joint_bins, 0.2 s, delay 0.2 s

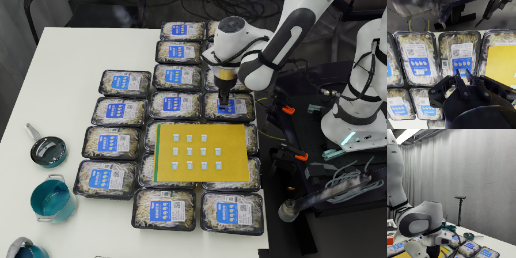R joints 3 5 -10 -153 2 158 -8, 413 -57 92, -1 0 -100, 1 100 0, 25. Camera 485 667 1036, 2 -54 -84, -100 -4 0

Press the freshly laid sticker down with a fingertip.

128 121 127 128 125 122 130 118
